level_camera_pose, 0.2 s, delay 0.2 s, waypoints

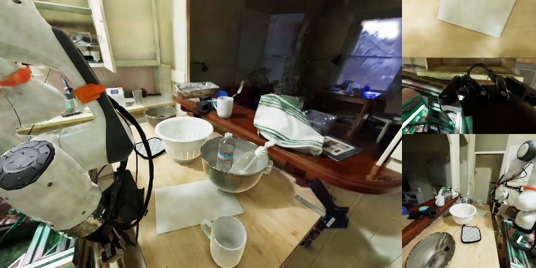R -213 467 257, 5 96 26, 56 18 -81, 59. Camera 473, 1 46 89, 100 -3 0
R447617314505596526556518419059

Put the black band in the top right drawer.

R451630319512595530557518420019
